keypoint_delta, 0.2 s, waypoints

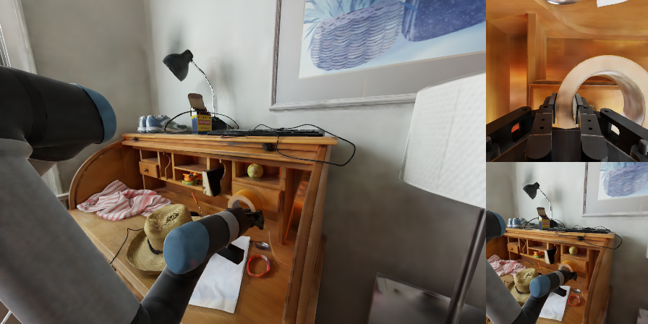R 42 267 479, 52 22 83, -85 -1 53, 20. Camera 436, 0 19 98, 100 -1 0

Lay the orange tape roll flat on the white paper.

R498493490483499512516499491
